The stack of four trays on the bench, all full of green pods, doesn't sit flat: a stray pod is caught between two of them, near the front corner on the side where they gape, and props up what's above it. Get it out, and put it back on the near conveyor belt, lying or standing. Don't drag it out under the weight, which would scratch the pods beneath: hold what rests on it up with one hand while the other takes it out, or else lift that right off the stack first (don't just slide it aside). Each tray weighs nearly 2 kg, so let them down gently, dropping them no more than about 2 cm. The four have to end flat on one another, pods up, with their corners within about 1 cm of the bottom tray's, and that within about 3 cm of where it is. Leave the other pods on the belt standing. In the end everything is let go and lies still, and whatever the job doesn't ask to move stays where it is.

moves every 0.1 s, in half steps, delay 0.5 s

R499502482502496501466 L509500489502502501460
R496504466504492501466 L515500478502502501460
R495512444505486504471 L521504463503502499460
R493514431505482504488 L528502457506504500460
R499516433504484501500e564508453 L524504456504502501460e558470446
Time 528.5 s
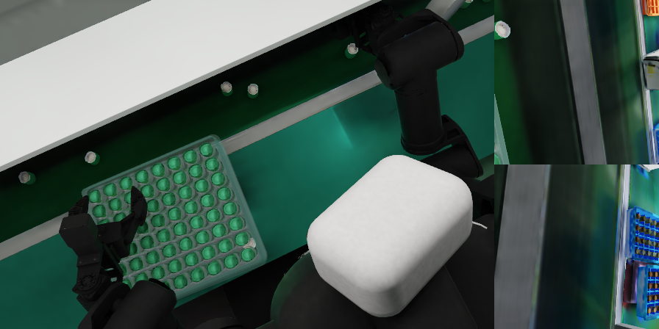C581 R533730383455562565583501556093e594714278 L426727274485560579598498520093e487716173

R496512434505484504500e569504452 L526506452502502501460e554460440
R500514431505484504500 L529504445504502501468
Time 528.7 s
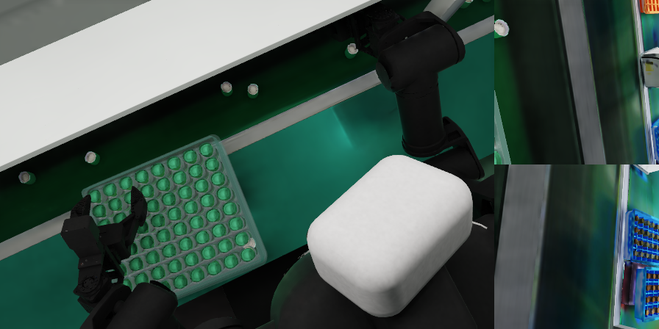C581 R532730381454561565582501557079e595715277 L427727273485559580598499519079e489715171

R500518425505482504500 L532506442504502500483
R499512448504488501500 L519508454
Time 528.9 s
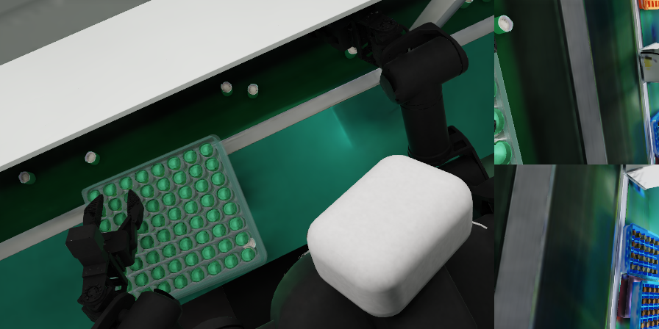C581 R531730375449558563578501562060e600717272 L430727269487557581599499517050e494714168

R502516447502488501500 L519510454499502502500e522426429
R496508436504484506500 L529504454506504502500e524400419
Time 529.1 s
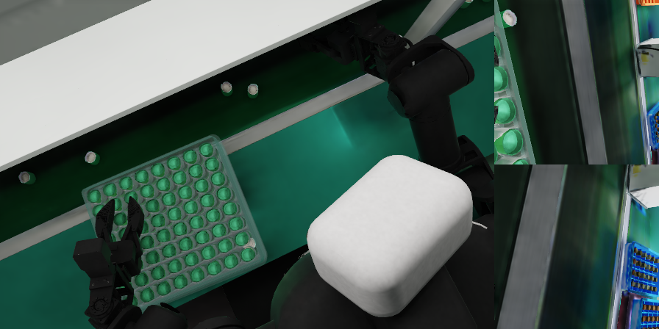C581 R530731369444556561574501567059e606717267 L433727266488555582599498516025e501711163

R498518424502482505500 L531514435500504500500
R502516447501488503500e550482466 L523514453
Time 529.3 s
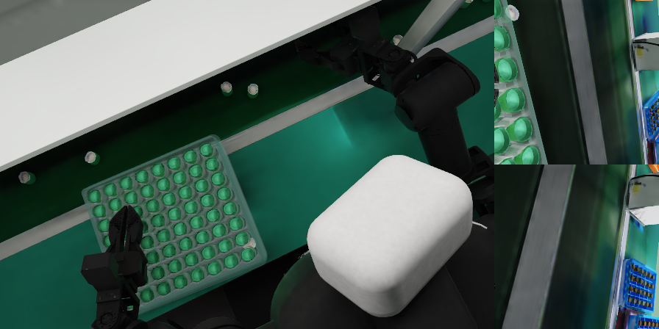C581 R530732362439554559570501571059e612718262 L436726261489553584599498514002e506705156

R499514448501488503500e549478468 L522510457501502498500e512420460
R498512436505484504500 L531502454506504500500e510402454
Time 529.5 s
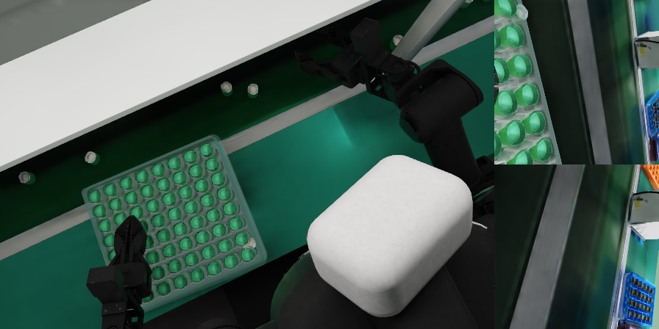C581 R530733356436552557567500574059e616717256 L439726257490552585599499513000e509698148

R496518423502482505500 L539514440503504499500
R499518444501488503500 L528512457
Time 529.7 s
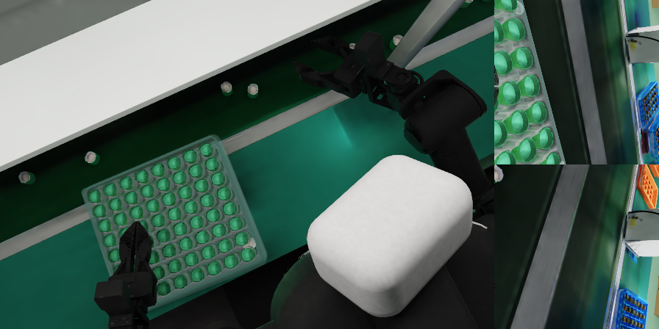C581 R529733349432549554562500579059e621716252 L442726253491549587599499511000e512689141

R498514447501488503500 L525510458501502498500e503438482
R492512434502482505500 L533504455504504500500e499428482
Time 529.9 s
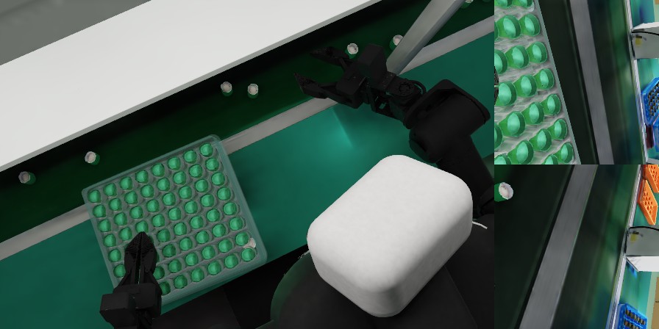C581 R528734344429548551558501581059e626714248 L444726249491549587599499510000e514681137

R495518422502480505500 L540512445503504497500
R500520446501486503500 L526510461
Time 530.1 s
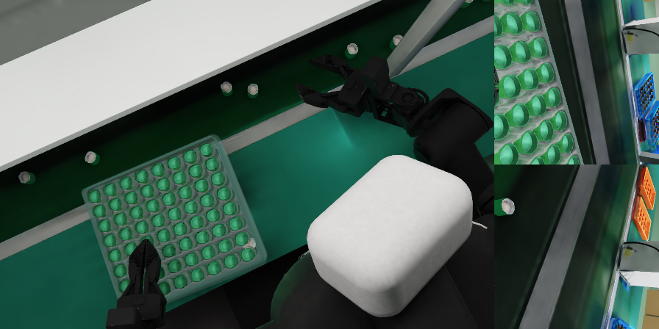C581 R528735338424545547553500585059e631712244 L447726244493546588600500508000e515672133

R498520445499486502500 L525508460503502499500e491454490
R494514435500482504500 L533502455504504500500e489450491
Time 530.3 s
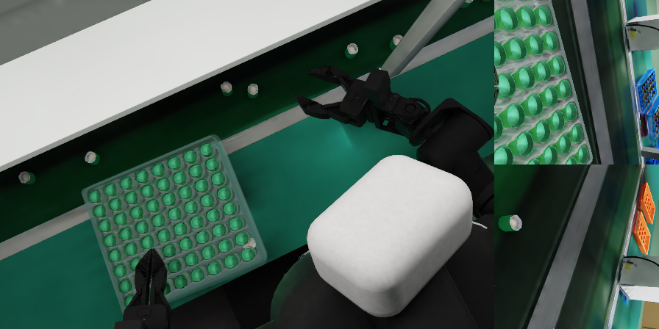C581 R528736332422544544549500587059e634709240 L450727240493546589600500507000e517666131

R494520424500480506500 L540512443503506497500
R499518450500488504500 L526508463
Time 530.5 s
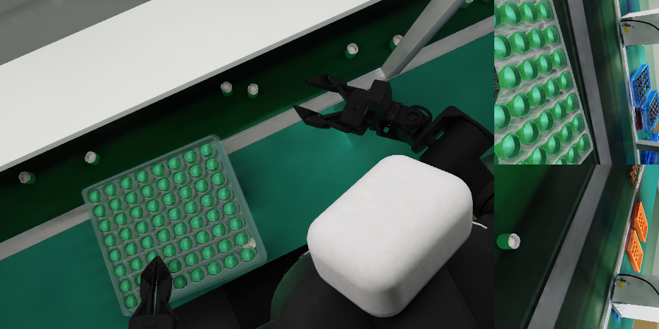C581 R526736326418541540543500590059e637707237 L453727235495543590600500505000e517659130

R497518449499486502500 L523510464503500499500e487472495
R492514434500480504500 L536506458506502500500e481470493
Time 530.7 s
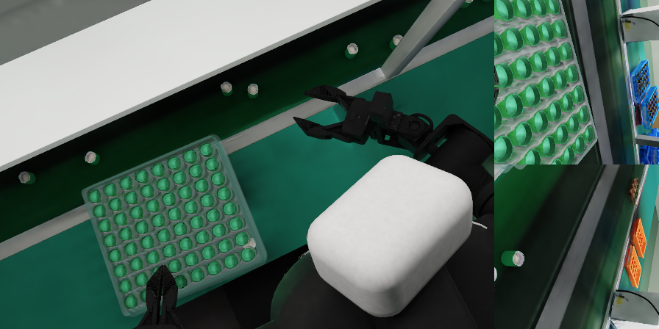C581 R526737320415539536539500592059e640704234 L456727232496542591600500505000e518655129

R493518426500480506500 L547518448505504498500
R498516452499488504500 L531514467
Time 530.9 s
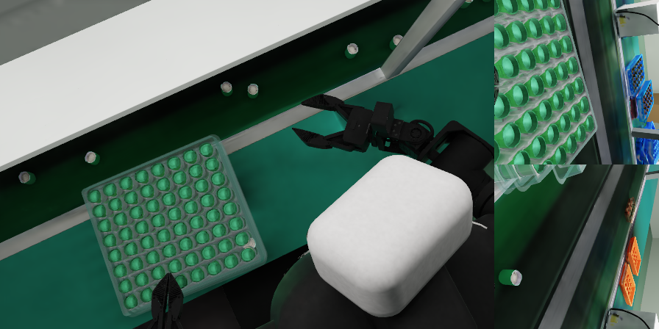C581 R525738313412536530532499595059e642702233 L459727227498540592600500502000e517651129

R496516451499486504500 L528516474505498498500e484496496
R491512436501480507500 L540518475509498499500e481504494
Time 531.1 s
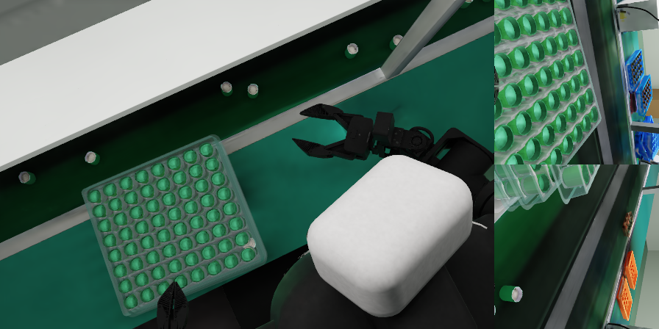C581 R525739308410535526527500596059e644700231 L461727223499539592600500501000e518649129

R491520425500478506500 L555530466508500497500
R495516453499486504500 L534520479505500498500
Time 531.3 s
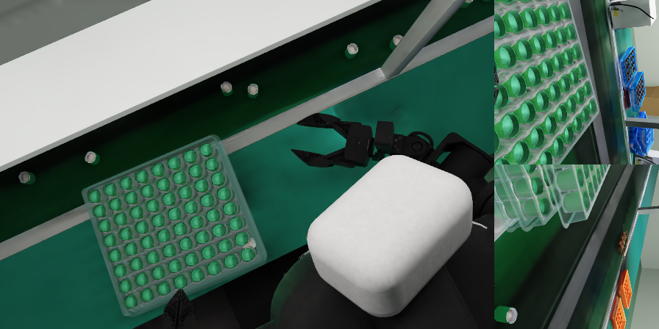C581 R523740299407532518519499598059e646699231 L467728218501536593600501499000e517646128

R495514453499486504500 L530524490507496499500e486520497
R490512438500480506500 L539528494511494500500e486534498
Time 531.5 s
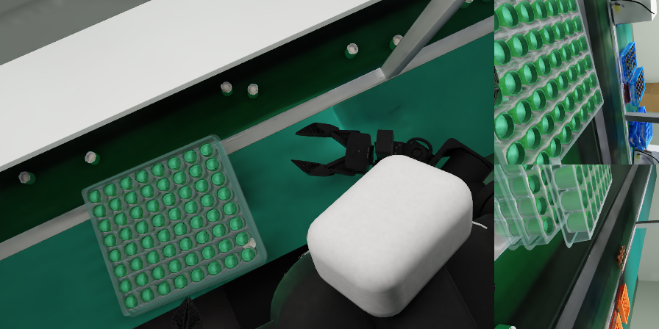C581 R523741296406531515516500599059e646698230 L468729216500535594600501500000e517646128

R489516426500478506500 L554540494510496497500
R493510458499486504500 L531526497505498498500
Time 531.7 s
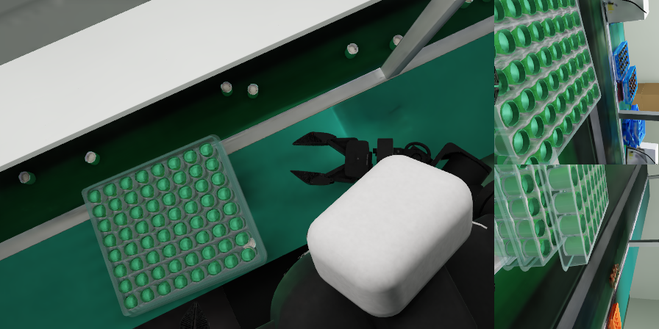C581 R522742290404528508508499600059e647697231 L473731213500532595600501500000e515647128

R494510457499486504500 L526526506507494499500e490532503
R491510442500480506500 L532532511511492500500e493548506
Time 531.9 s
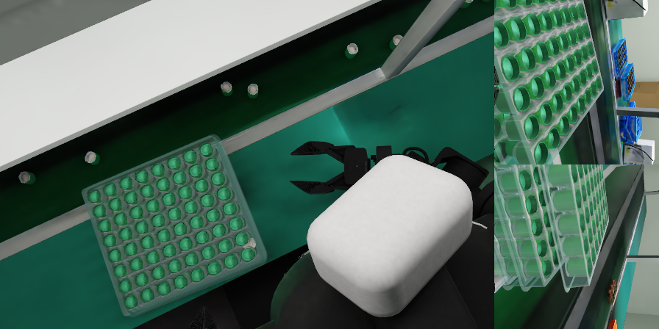C581 R521743285404526503503500600059e647697231 L476733211499530596600501501000e516649128

R491516432498478506500 L545540512510496497500
R493510458499486504500 L525528508504496500500
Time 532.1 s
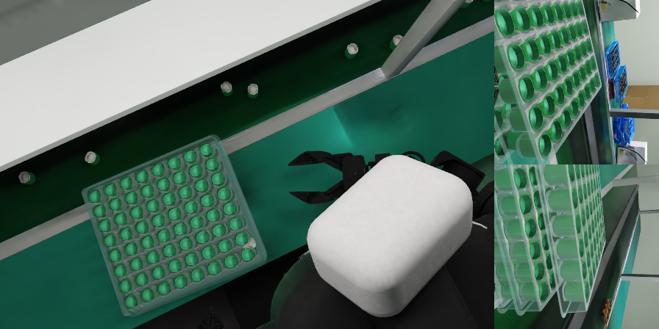C581 R520744278403524495495500600059e647698232 L481736210498526597600501502000e515652128

R495508465499488504500 L517522511504494500500
R495506465500488504500 L515520510504494500500e481528503
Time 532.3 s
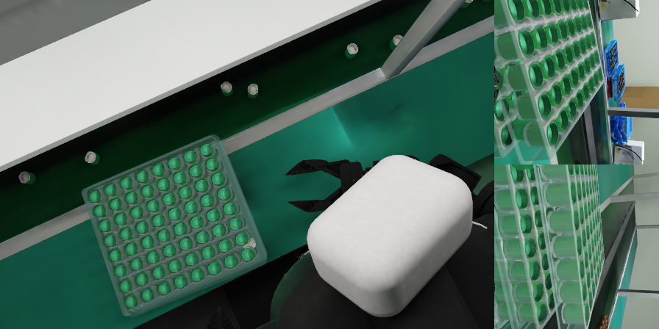C581 R520745273403522490490500600059e647698232 L483739210496524597600501504000e516657129

R494508467499490504500 L516520513504496500500e472526500
R493506474499492504500 L519516507504500500500
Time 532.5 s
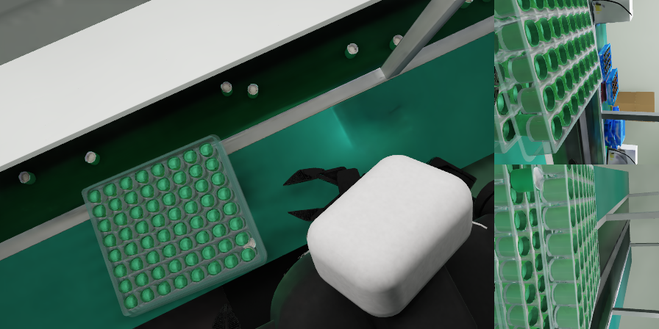C581 R519746266403520483482500598059e646699233 L487742211495520598600500506000e515661129

R496504479499494502500 L514512508
R497504481499494502500 L509512506e481514499
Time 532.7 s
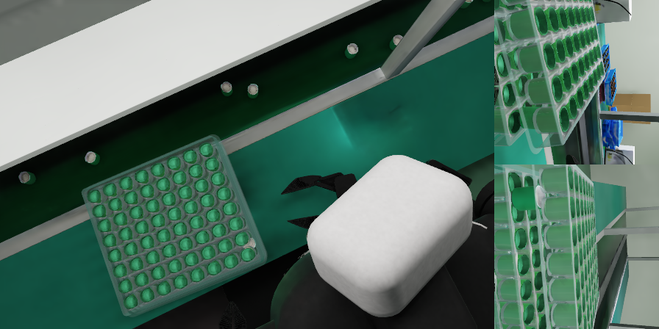C581 R518747262404518478478500597059e645700234 L490745212493519598600500507000e517665131

R498502484 L507508505503498499500e472512495
R498502488500496500500 L509506504
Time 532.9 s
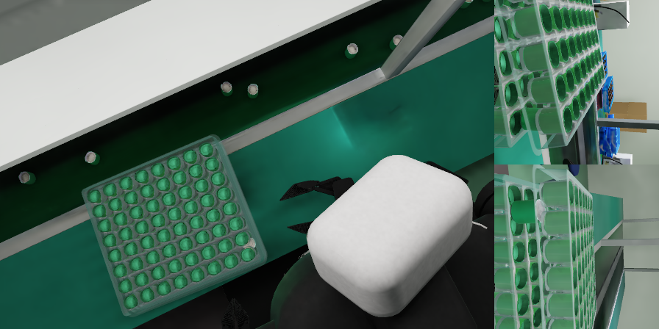C581 R518748259405517474474500596059e645701234 L491747213490517598600501510000e516668131

R498502488499496502500 L509506506503498499500
R498502488 L507506505
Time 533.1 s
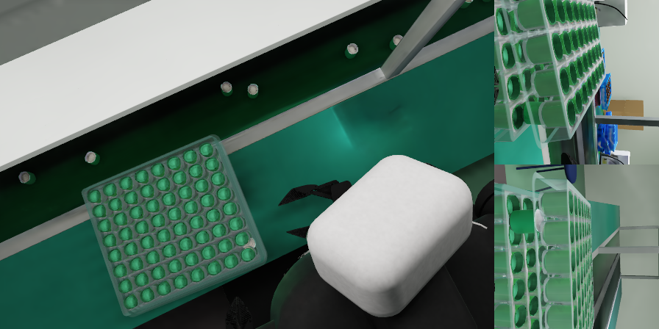C581 R517748256405516472471500596059e644701235 L493748214490516598600500510000e515670132

R498504488500496500500 L507506505e475510497
R497502492 L503504503e464506492
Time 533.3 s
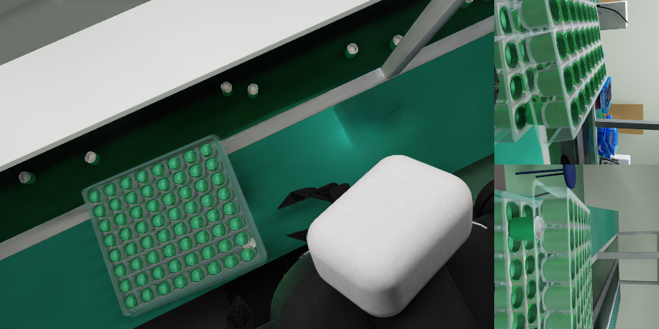C581 R517748254406515470469500595059e643702235 L493749214489516598599501511000e513671132

L506502502
L506500502
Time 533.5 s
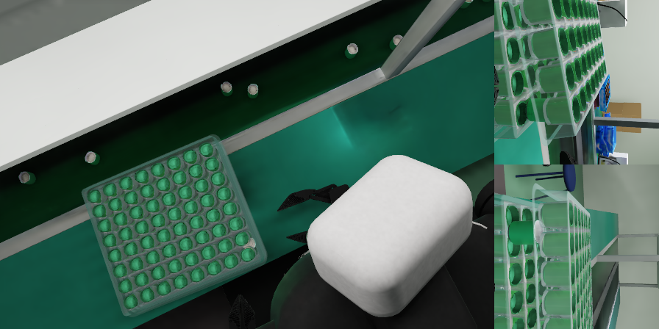C581 R517748253406515469468500595059e643702235 L494750215489515598599500511000e512673132

hold
hold
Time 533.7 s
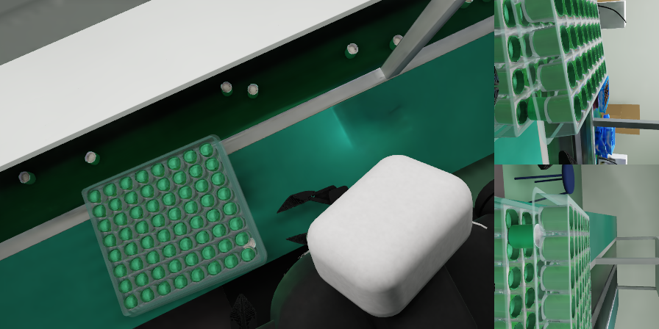C581 R517749252406514468467500594059e643702235 L494751215488514598599500512000e512674132

hold
hold
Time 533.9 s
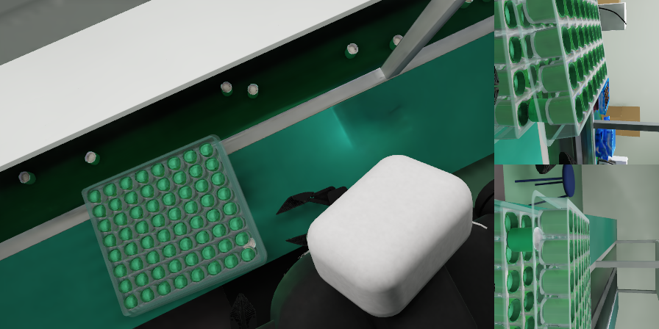C581 R516749252407514467466500594059e643702235 L494751215488514598599500512000e509674132

R497500497499498502495 L504504517
R493500495499498502495 L506508533500498500500
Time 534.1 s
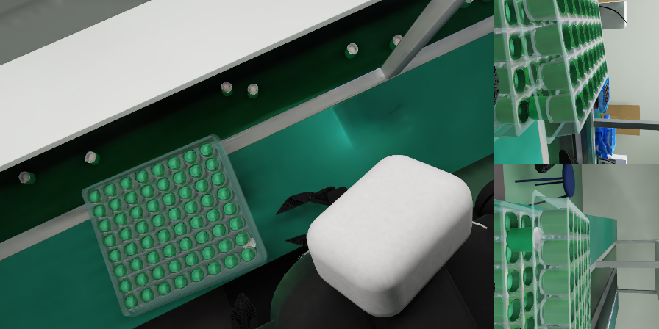C581 R516749252407514467466500594059e643703235 L495751216488514598599500512000e509674132

R490500494 L502508548
R486502492 L498506553e482514501
R484502491500498500500 L491500548e465512497
R482502491499496502500 L493498538
R482502491 L491498533
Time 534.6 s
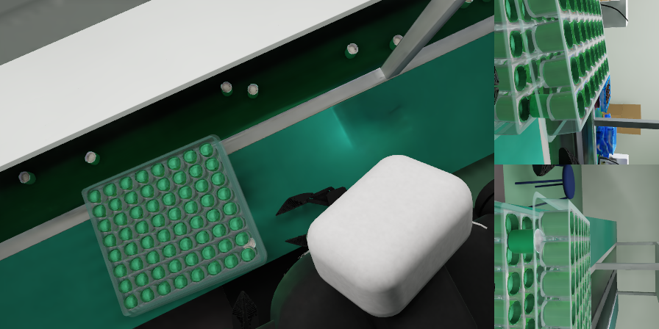C581 R516749251407514466465500594057e642703235 L495752217488515598599500512000e509675132

R481502488499496502500 L487498532
R481502488 L493492519e465500495
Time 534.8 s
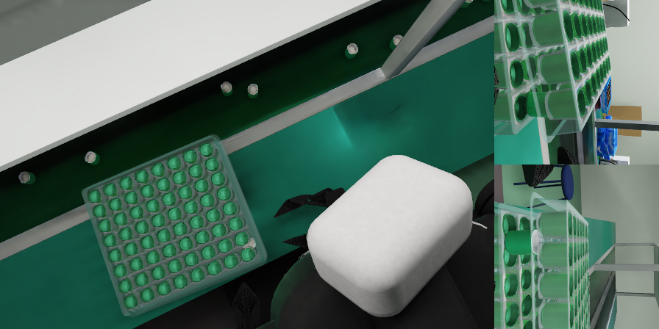C581 R515749250407514465465500594055e641704235 L495753222487515598599500513000e510676133

R482502491 L499486508e463494491
R490500494 L506484502
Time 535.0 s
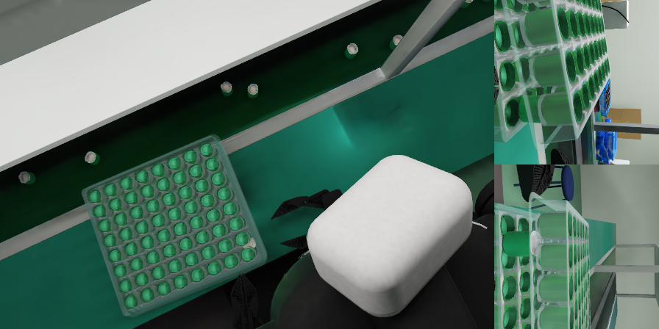C581 R513749249407513465464500593055e640704235 L494753227487515598599500513000e507677132

R496500499 L504482500
L501476503
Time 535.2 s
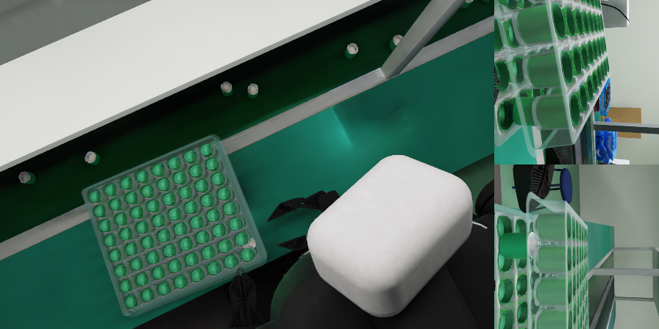C581 R511750248408513463463500593055e638706235 L493753230487515598599500513000e505677132

L499476504
L497482503e481490494
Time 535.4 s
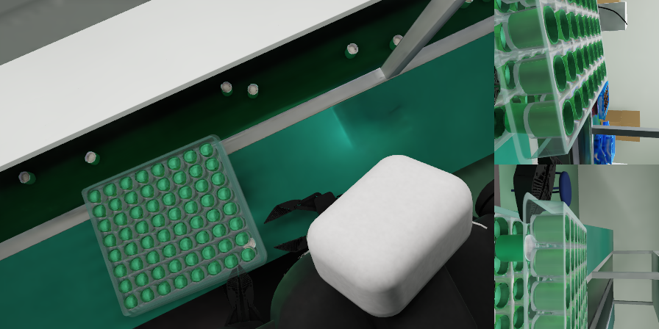C581 R509750247408512462462500593055e637707235 L492752232487514598599500514000e503677132

L497484501e478492495
L499486502
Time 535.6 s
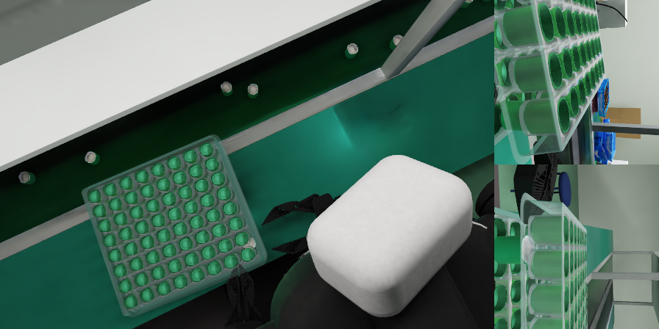C581 R509750246408512462462500592055e636707235 L493751232487515598599500513000e501676131

L499484504
L499480504
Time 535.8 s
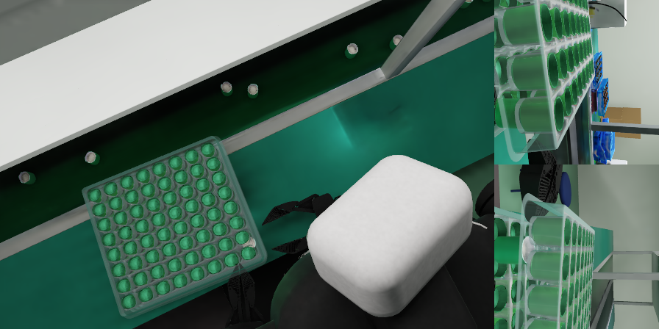C581 R509750246408512462462500592055e636707235 L493749232487515598599499513000e500674130

L500478506
L498480506
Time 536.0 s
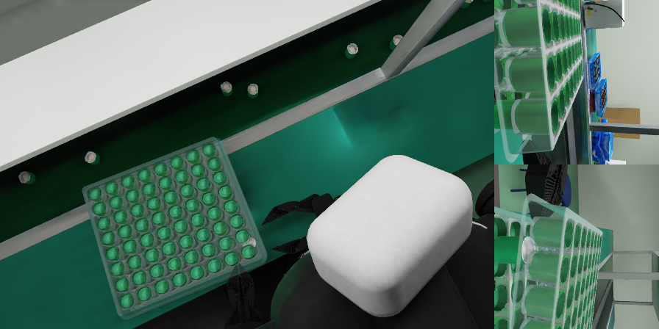C581 R509750246408512462462500593055e636707235 L493748232487515598599500513000e499673130

L498482506
L498486506
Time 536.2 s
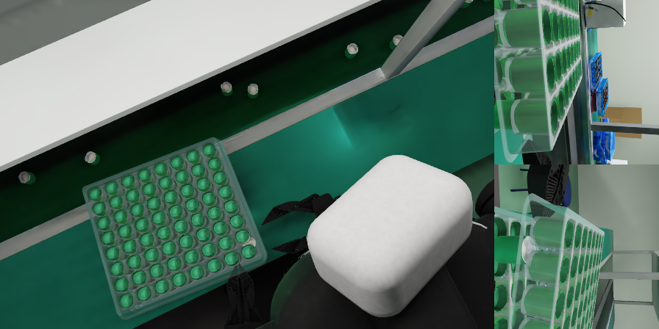C581 R509750246408512462462500593055e636707235 L493748232487516598599500513000e498671129

L498488506
L499488504
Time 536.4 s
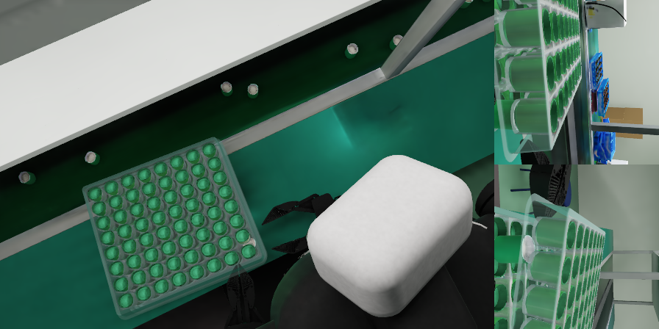C581 R509750246408512462462500593055e636707235 L493747232487516598599500513000e498671129

L499488504
L498488506
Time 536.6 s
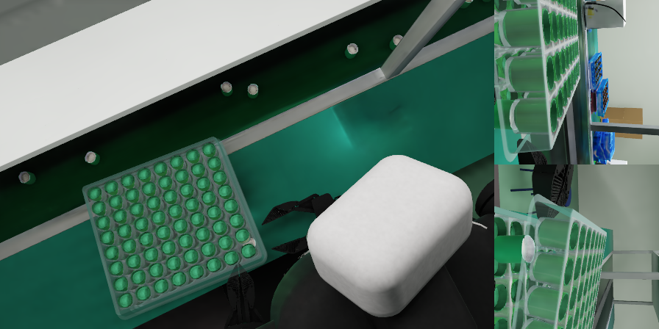C581 R509750246408512462462500593055e636707235 L493746232487516598599500513000e498670129

L499490504
L499494502
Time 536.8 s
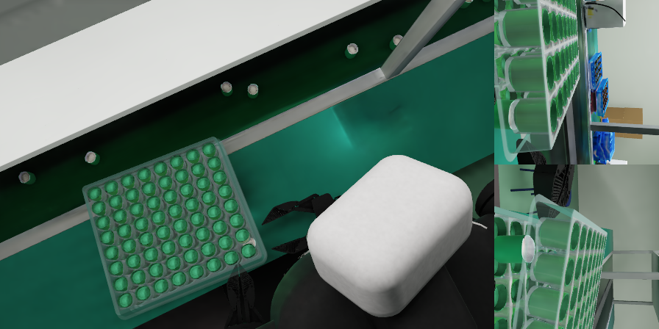C581 R509750246408512462462500593055e636707235 L493746232487516598599500513000e498670128

hold
hold
hold
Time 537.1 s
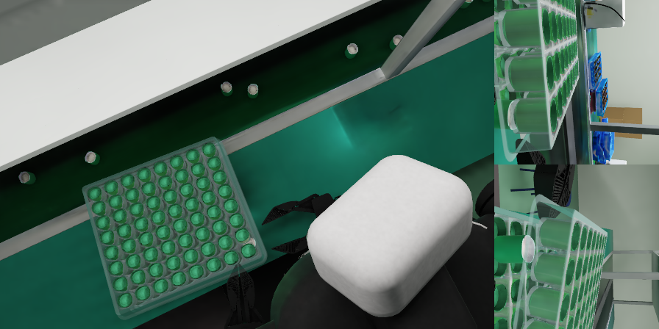C581 R509750246408512462462500593055e636707235 L493745232487516598599500513000e498670128

R487502495
R475504488
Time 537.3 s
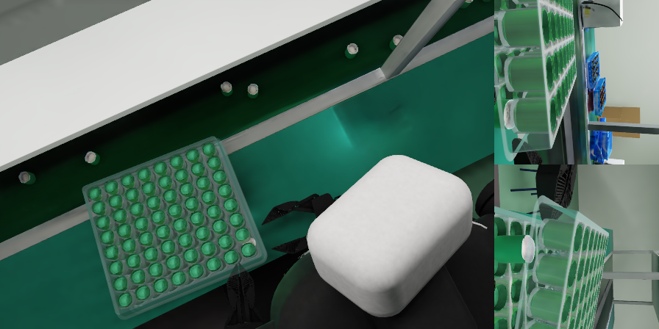C581 R509750246408512462462500593055e636707235 L493745232488515598599500513000e498670128

R469502485
R471500486
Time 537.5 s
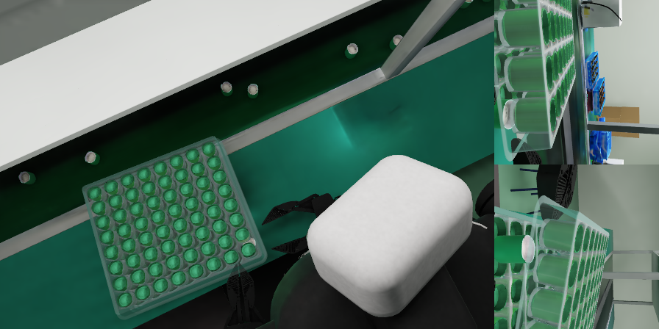C581 R509750246408512462462500593055e636707235 L493744232488515598599500513000e498670128

R476500490
R487500495
R489500496
